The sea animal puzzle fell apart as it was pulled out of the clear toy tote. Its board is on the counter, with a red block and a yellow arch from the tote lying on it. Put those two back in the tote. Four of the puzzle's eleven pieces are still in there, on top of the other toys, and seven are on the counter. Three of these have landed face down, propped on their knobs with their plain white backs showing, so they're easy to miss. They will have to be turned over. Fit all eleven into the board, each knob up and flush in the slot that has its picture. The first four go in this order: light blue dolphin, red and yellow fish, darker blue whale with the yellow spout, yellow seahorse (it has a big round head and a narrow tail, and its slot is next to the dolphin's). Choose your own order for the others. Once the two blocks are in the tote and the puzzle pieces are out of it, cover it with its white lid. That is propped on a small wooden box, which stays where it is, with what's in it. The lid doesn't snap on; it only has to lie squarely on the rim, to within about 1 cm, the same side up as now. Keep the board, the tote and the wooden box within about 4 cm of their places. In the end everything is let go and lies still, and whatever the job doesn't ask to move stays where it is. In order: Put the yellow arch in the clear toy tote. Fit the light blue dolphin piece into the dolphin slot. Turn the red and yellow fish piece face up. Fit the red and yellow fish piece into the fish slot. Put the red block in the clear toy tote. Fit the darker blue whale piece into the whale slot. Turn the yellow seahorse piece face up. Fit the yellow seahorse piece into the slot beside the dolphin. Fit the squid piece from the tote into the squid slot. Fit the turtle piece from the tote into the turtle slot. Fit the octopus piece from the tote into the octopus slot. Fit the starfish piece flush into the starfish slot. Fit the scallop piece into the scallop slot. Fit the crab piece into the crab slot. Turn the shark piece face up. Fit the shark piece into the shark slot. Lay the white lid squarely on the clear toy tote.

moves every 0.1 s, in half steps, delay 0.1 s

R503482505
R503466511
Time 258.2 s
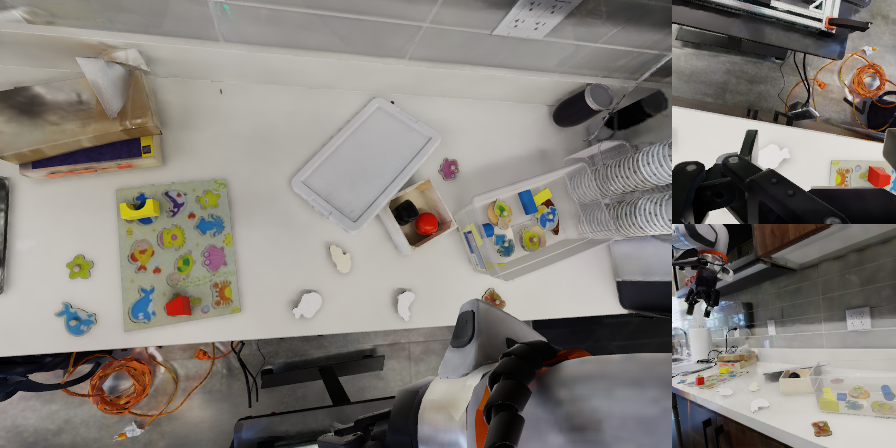C576 R524592209487594469405479477088e559526114

R493458526499500504500
R481454539497500506500
R446484557493500507500
R415514571492500509500
R383546589495500506500
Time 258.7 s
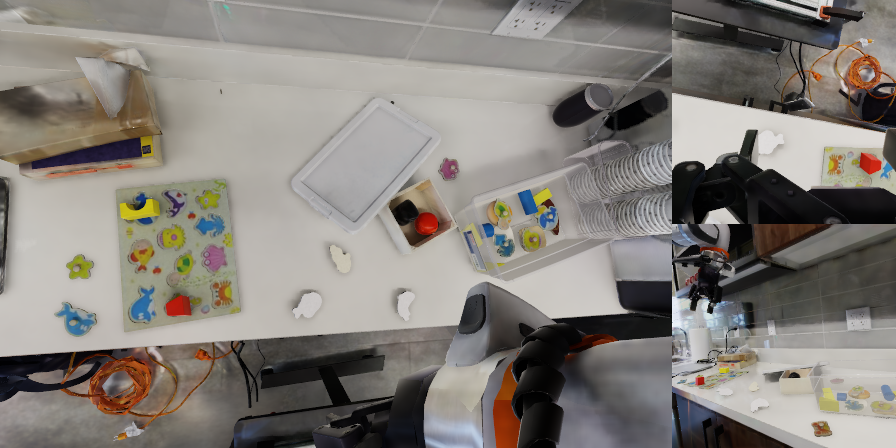C576 R521588214484594471406477477088e559525118

R364566604500500503500
R354576609504500498500
R352576609507502495500
R352574609511502494500
R353570610514502491500
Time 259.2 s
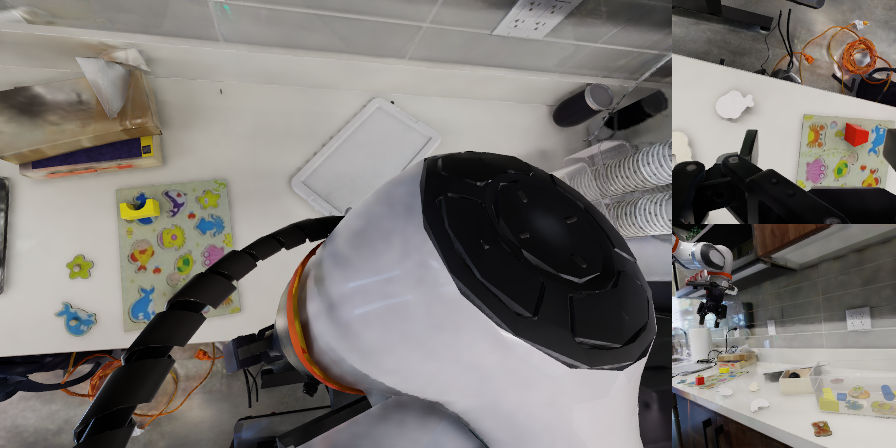C576 R498602231484595474406477475088e552522137

R357570611515500486500
R360572614517500483500
R358574617517500483500
R356578618518500486500
R355578620515502489500
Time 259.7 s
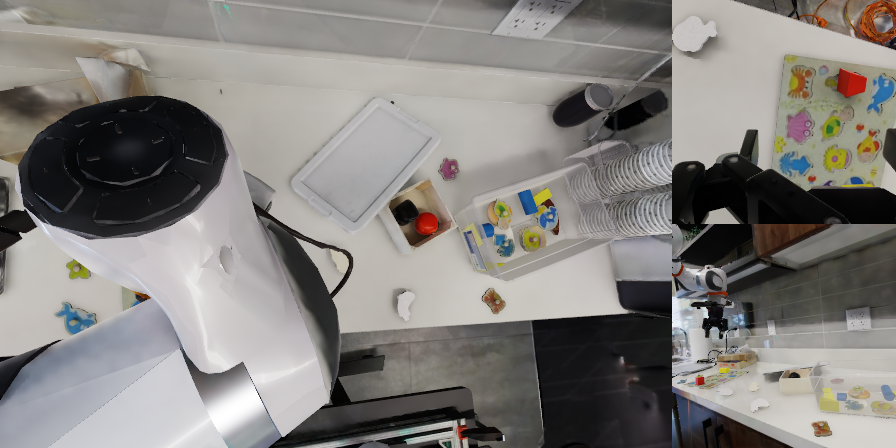C576 R473617248492598484405488472088e542526159

R355580620514502491500
R354580621512502492500
R351580622512502495500
R351580622512502495500
R355578620512502495500
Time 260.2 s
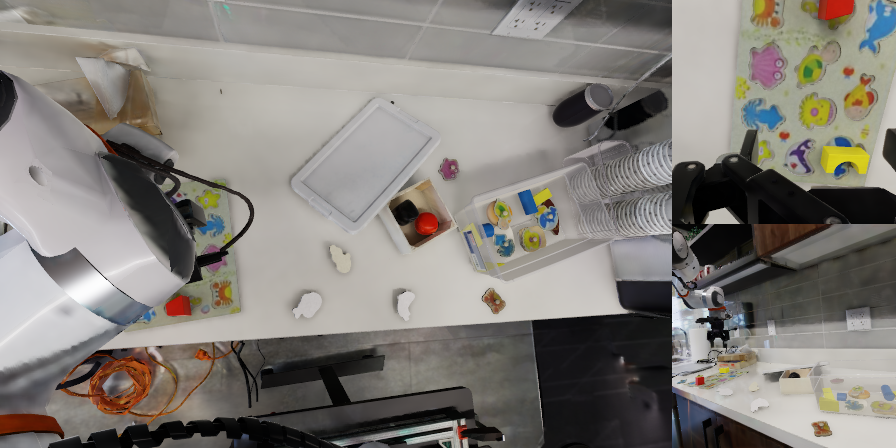C576 R445634267497600493405495471088e526542183

R373568609511502494500
R392560597508502494500
R421542574505502494500
R442526558505504494500
R467510540504504496500
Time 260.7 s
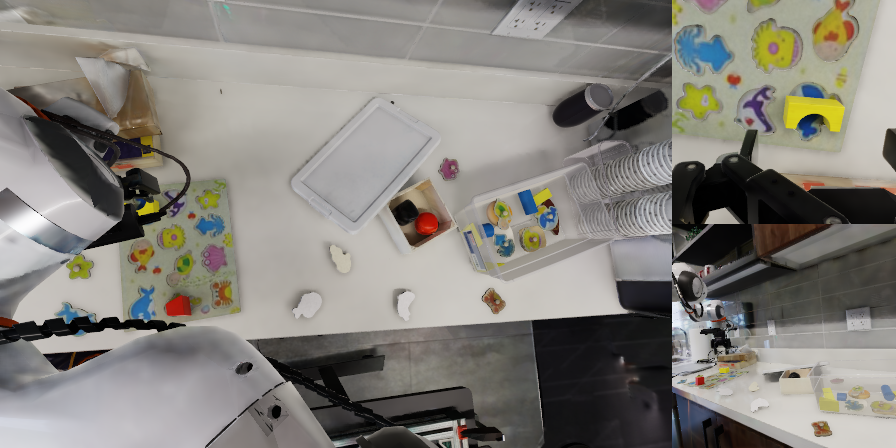C576 R427645280498600498405498470088e512562195

R483498528503504494500
R495492517503502494500
R501490511503502494500
R502490507
R503492505
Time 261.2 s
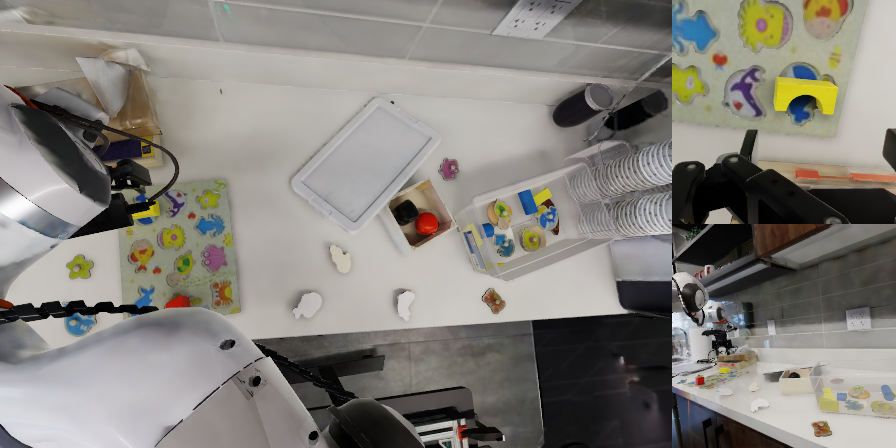C576 R424647284498600499404498470088e508570197

R502494504
hold
hold
hold
hold
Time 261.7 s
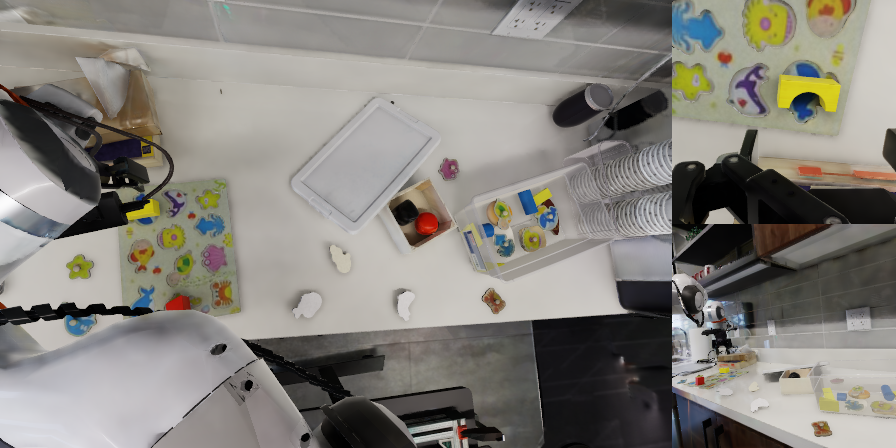C576 R424646285501600500404501471088e507571197

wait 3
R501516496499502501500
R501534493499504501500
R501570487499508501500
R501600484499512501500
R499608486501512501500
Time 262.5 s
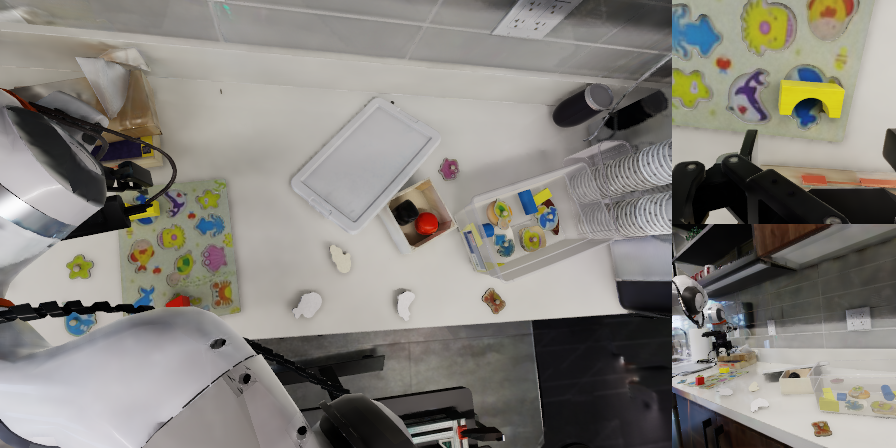C576 R424651284501600499404501474088e507573197

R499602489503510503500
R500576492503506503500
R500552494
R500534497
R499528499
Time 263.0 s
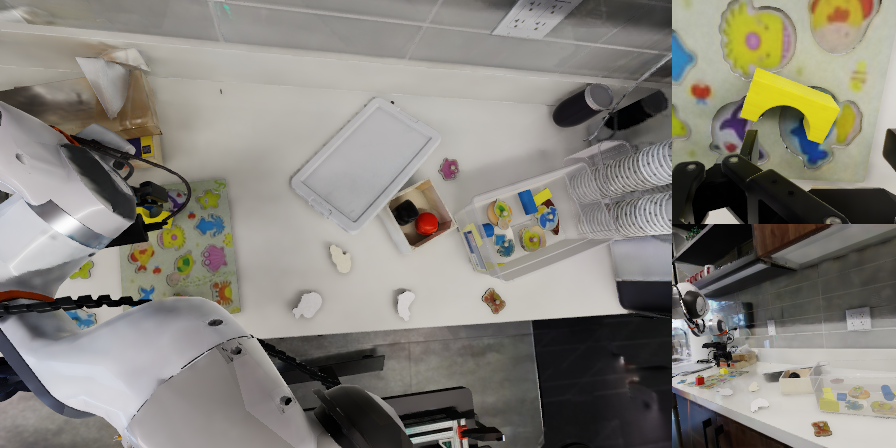C576 R425667282502600498402502478088e506576198

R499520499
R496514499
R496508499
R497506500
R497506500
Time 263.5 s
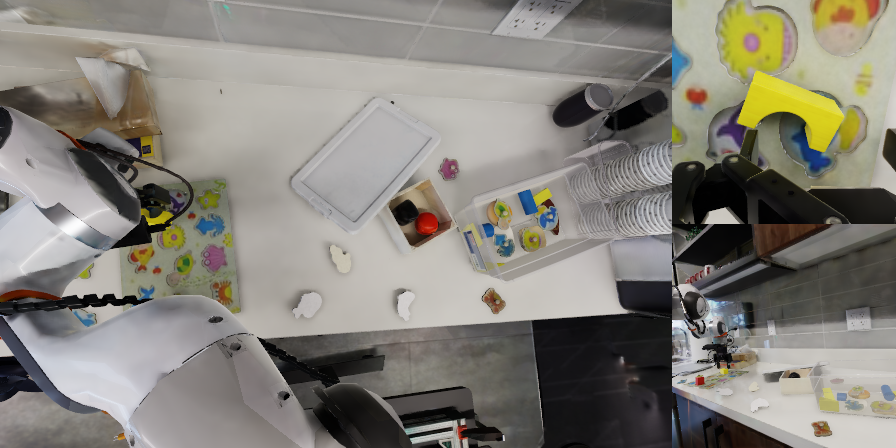C576 R425669282502600498402502478088e506576198

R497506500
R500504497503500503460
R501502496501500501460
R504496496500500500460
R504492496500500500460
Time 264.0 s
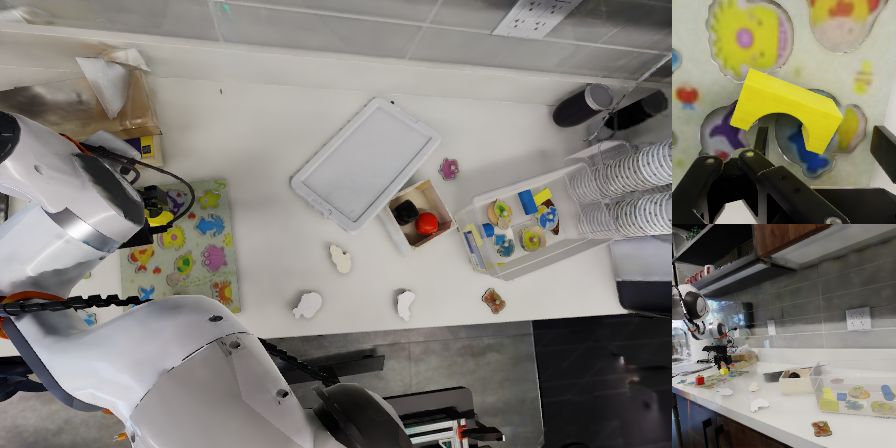C576 R424671283500600500402500478069e506576198

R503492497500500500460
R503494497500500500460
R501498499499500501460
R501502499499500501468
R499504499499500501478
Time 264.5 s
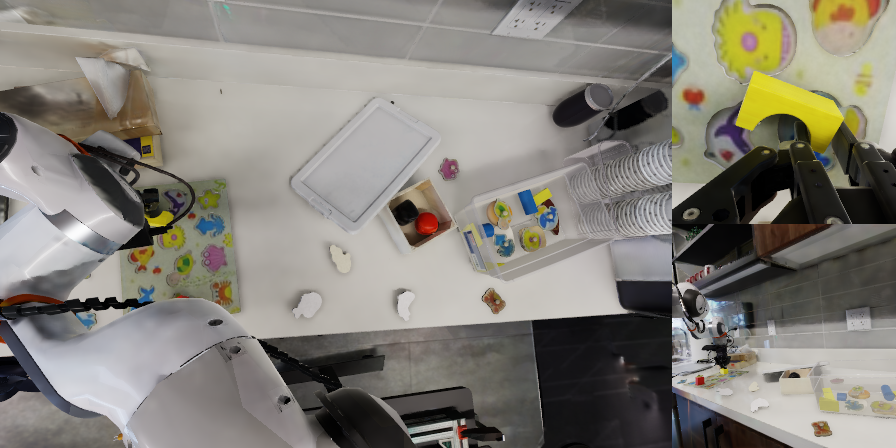C576 R425669282501600500402501478020e506574198

R497504500499500501481
R497504500499500501481
R497504500499500501481
R497504500
R497504500
R497504500
R497504500
R497504500
R497504500
R499486499
R500468500
R527448500
R557428503
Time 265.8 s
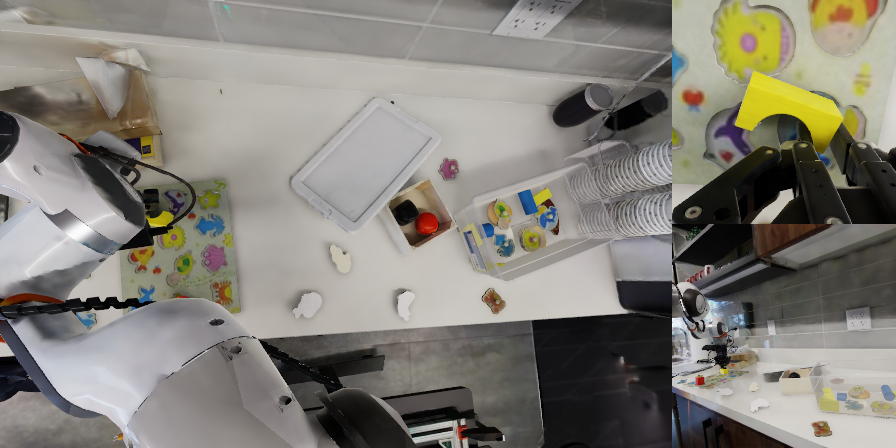C576 R425669282500600500402500479019e508573198

R610424500
R654428496499496499490
R684438490499494499490
R699446482499494499490
R700452475499494499490
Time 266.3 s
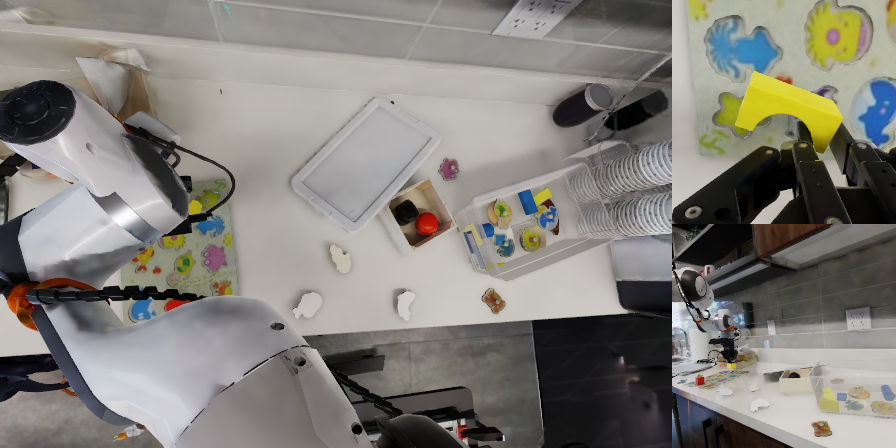C576 R445660287500600500402500479019e518560196

R697454469501494499490
R692454468501492499490
R690452471501492499490
R687452474501492499490
R686452478503494500490
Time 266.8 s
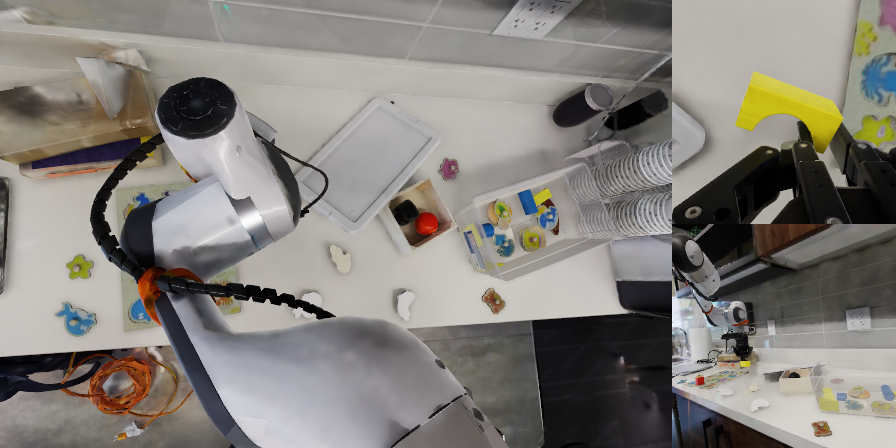C576 R481654287500600499403500478019e534543189

R683452481503494500490
R680452482503492500490
R678452485503492500490
R675452487503492500490
R674454489501492501490
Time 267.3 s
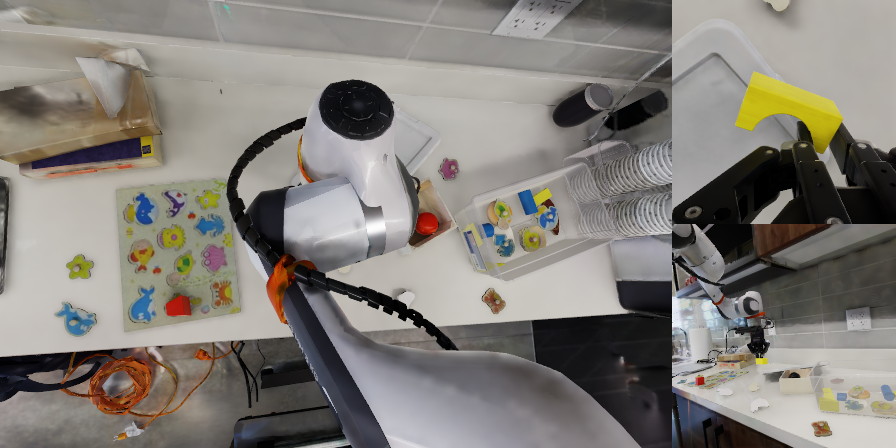C576 R520648286501600499403500476019e547534180

R672454490501492501490
R671454492501492501490
R671454492501492501490
R668454492500492500490
R667454491499492499490
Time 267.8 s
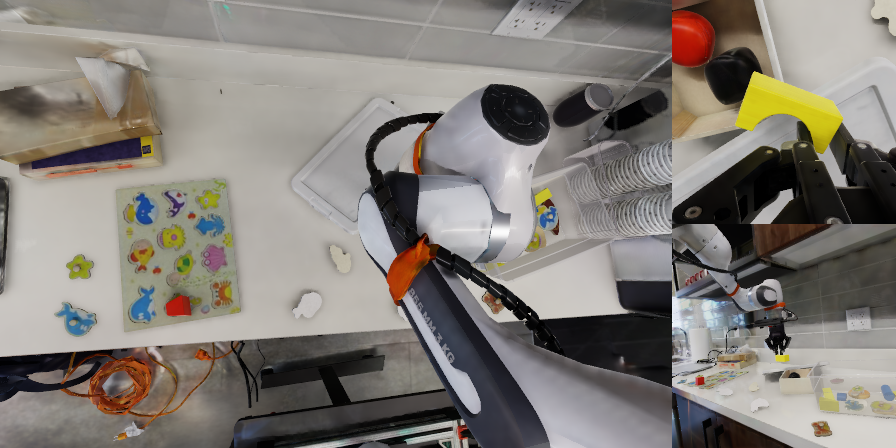C576 R552643287500600501403500475019e554531175

R667452491497492500490
R665450495497492500490
R669448501497492500490
R669448506497492500490
R669452509496492502490
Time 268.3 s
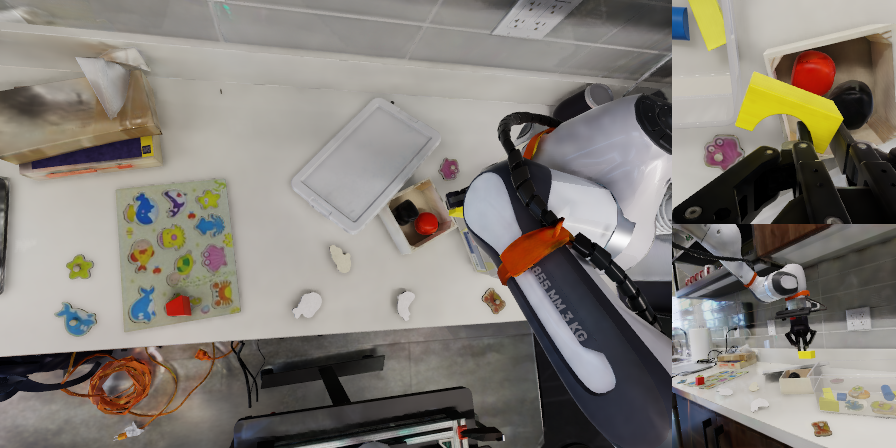C576 R586637285501600502404501473019e561531174

R669456515496492502490
R672462520494492500490
R674464524494492500490
R670476526494492500490
R669486527496492502490
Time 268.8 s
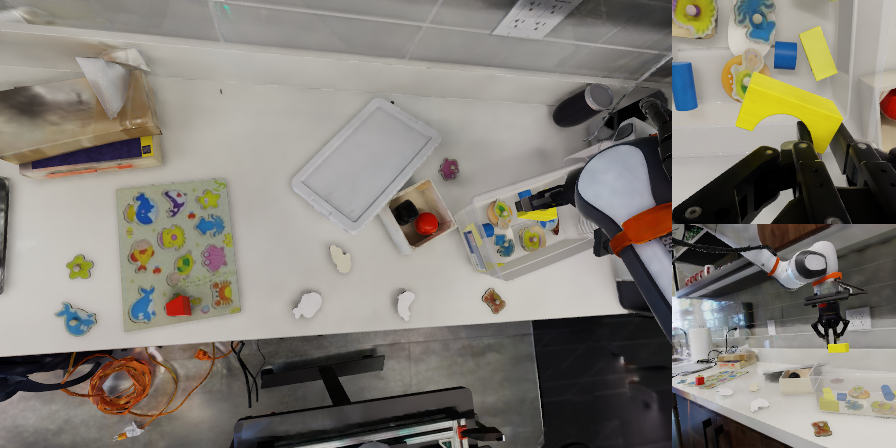C576 R620630284501600502404501472019e569534178

R643510526496492502490
R616530526496492502490
R572538524494494500490
R538538523494494500490
R515518522496494502490
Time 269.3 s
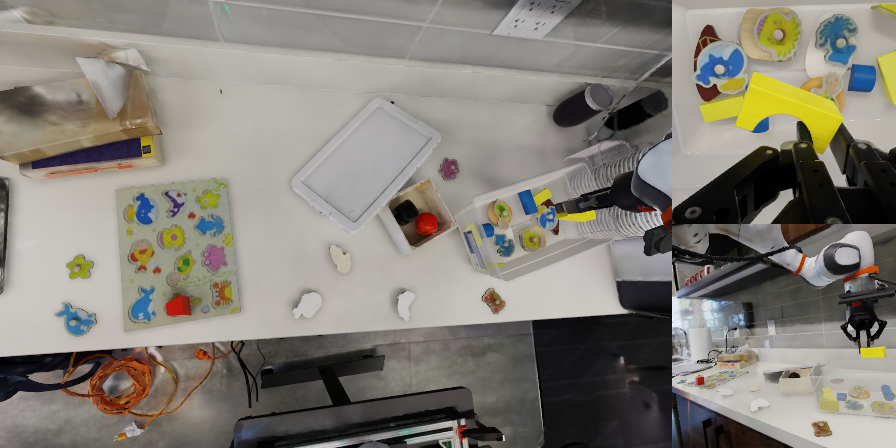C576 R643635285500600501404501471019e578542186

R504500520497494500490
R504488517
R504484514
R502484513
R502486510
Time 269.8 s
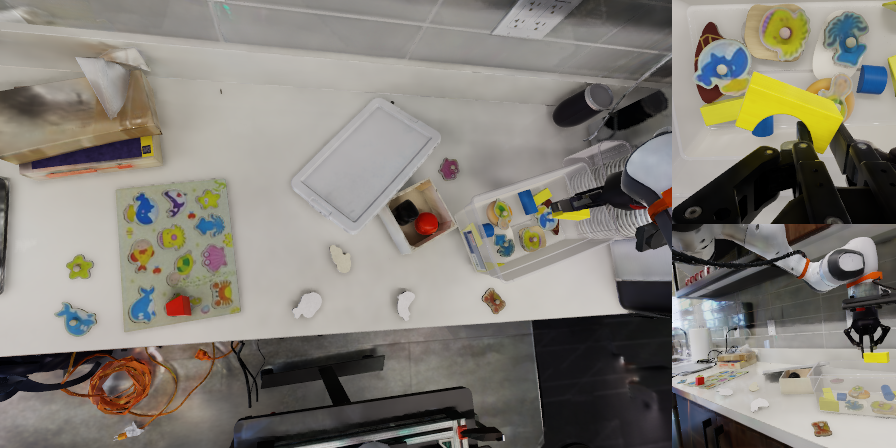C576 R644638287500600501405500470019e580545188

R500488508
R500494506
hold
hold
hold
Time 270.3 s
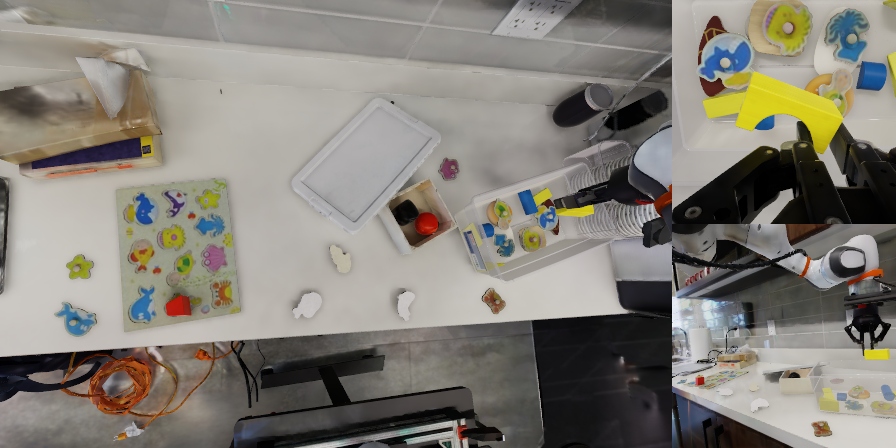C576 R644636288500600500405500468019e580546189

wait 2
R500498497
R500498497
R500498497
R500498497
R500498497
R494490492500510500490
R488482489500518500490
R472486477500544500490
R454492467500566500490
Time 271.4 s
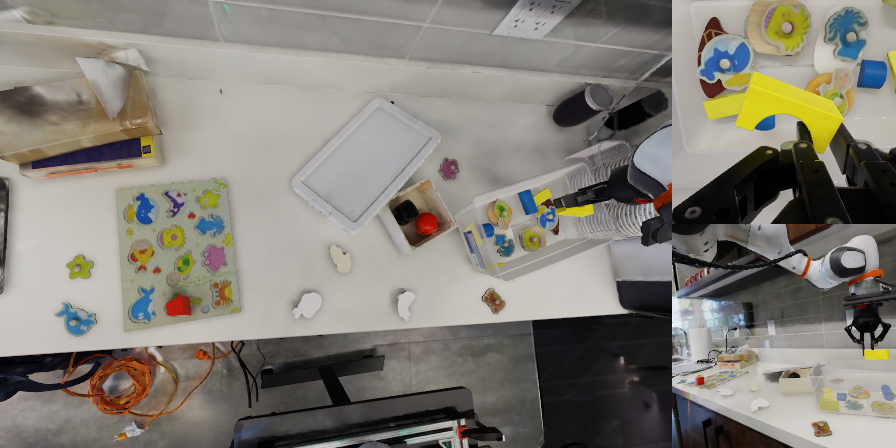C576 R644636288500600500404500473019e579546189

R435510453500590500490
R423524445501604499490
R419536441504612498490
R417542437504616498490
R417544434504618498490
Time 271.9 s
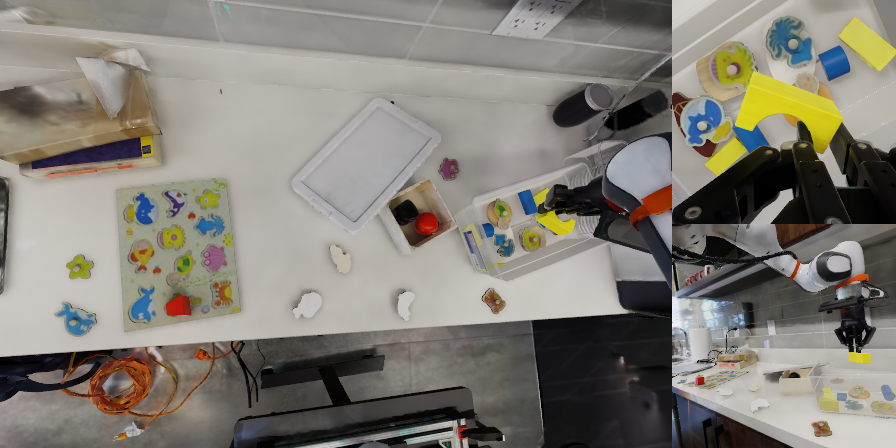C576 R634639283500600497404500528019e574540185

R417544431505620497490
R421542435505614497490
R426538436505606497490
R439538445505588497490
R452540452505572497490
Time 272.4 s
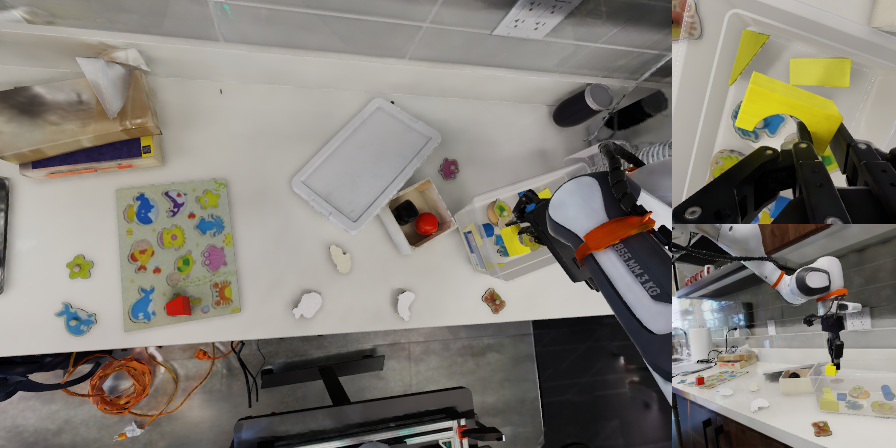C576 R621647275499600497445502583019e567535180

R468548464505548497490
R481556473505528497490
R490554481505516497490
R494552486504510498490
R494538492504508498490
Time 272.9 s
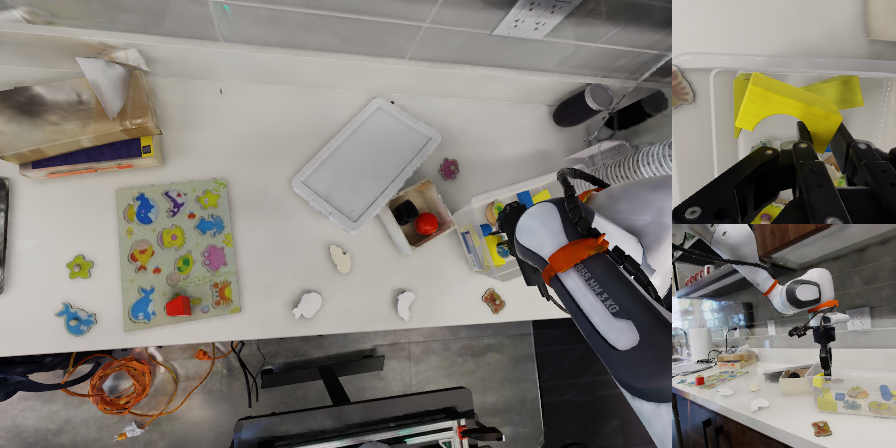C576 R616655270500600498466502594019e566533178

R494526497504506498490
R493516499504506498490
R492510500506506500490
R492510500506506500490
R493510499506506500490
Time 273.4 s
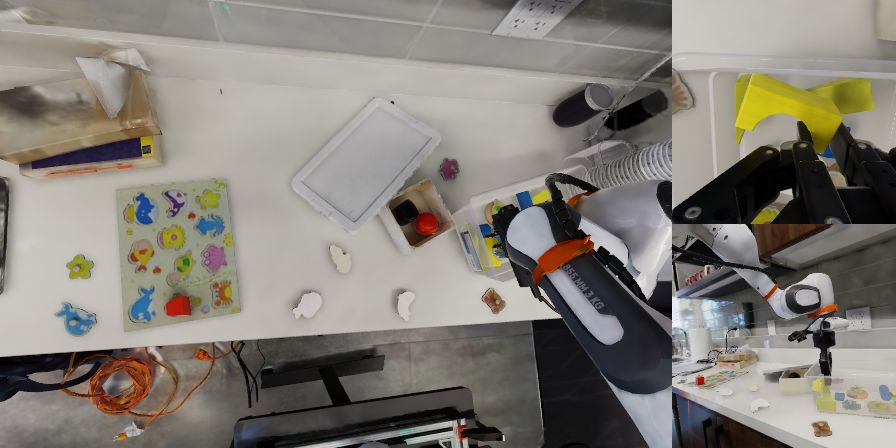C576 R617658269500600498467502594019e566534179

R493508499503504500540
R494504497501504501540
R496500496501502501540
R500496497500502500540
R501496499500500500534
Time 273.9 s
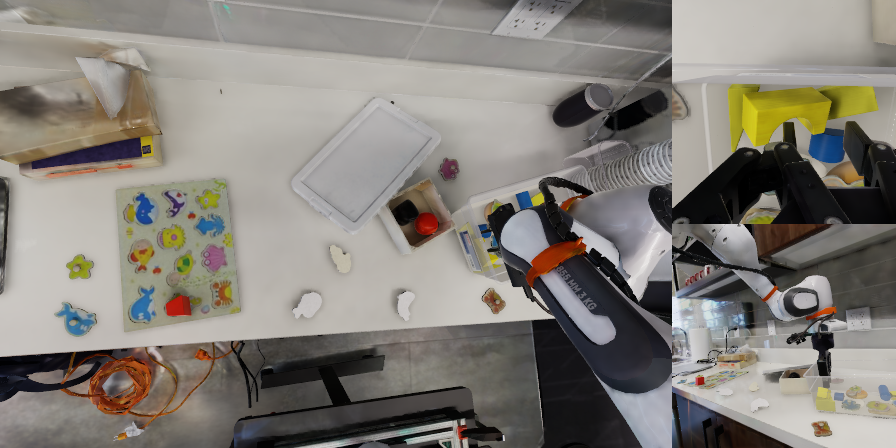C576 R615660269500600499469501595044e565534179

R501494499500500500525
R500494500500498500515
R500496500500498500505
hold
hold
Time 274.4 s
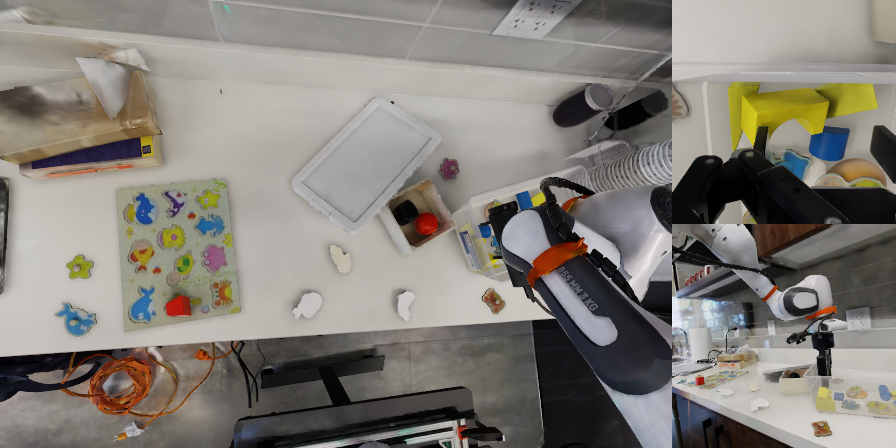C576 R616659269500600500469500595073e565534178

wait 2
R500480497
R500460497
R500422497
R498390493
R478386488497488500500
R458394487497480500500
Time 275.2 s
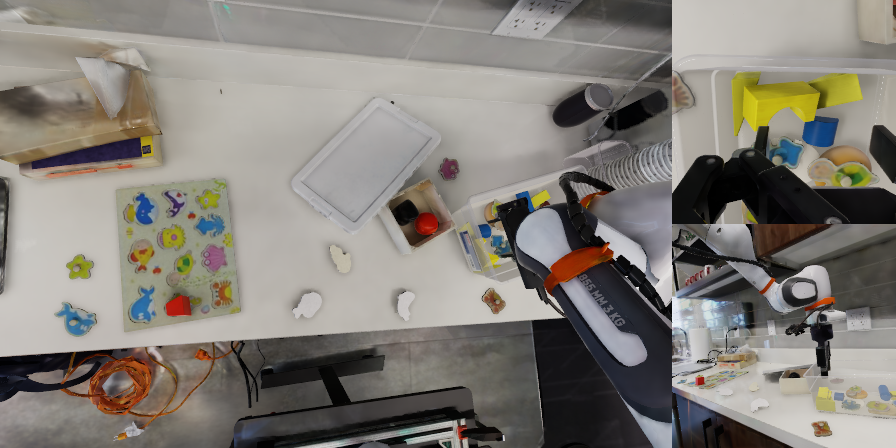C576 R615650270500600501467499595073e564531174

R414434479497458497500
R379470470497438497500
R343500459498420496494
R326512454500410497494
R322514453503404497493
